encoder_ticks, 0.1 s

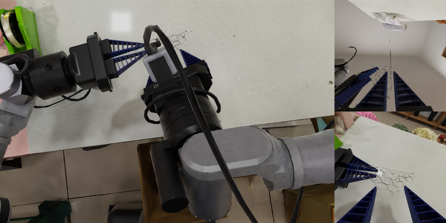R joints -92 -52 68 -130 -44 85 -17, 450 -28 209, 76 21 -62, 40 -89 20, 56. L joints -37 37 -22 -71 139 57 -2, 480 25 170, 27 -96 1, 95 27 -14, 14. Camera 287 -11 849, 9 -2 -100, 0 -100 2
997,1451,2818,573,1545,3017,1852,56,1628,2471,1802,1239,3627,2699,2020,14

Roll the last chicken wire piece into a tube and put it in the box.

977,1456,2804,583,1518,3028,1844,15,1628,2471,1803,1238,3622,2699,2027,14
